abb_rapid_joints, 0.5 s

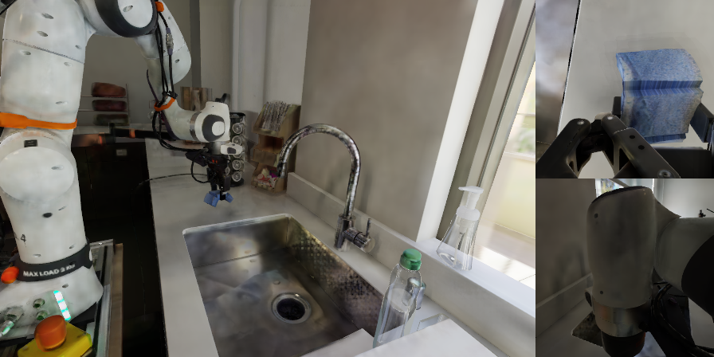R joints 14 13 20 -132 -10 144 29, 439 293 69, 1 -1 -100, -21 98 -1, 64. Camera 169 -626 455, 44 84 -31, 89 -45 6
MoveAbsJ [13.8,13.0,19.6,-131.7,-10.5,144.1,29.0], vmax, fine, tool0;
g_MoveTo 63.8;

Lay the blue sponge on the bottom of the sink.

MoveAbsJ [13.1,13.1,20.1,-131.2,-10.0,143.1,27.9], vmax, fine, tool0;
g_MoveTo 63.6;
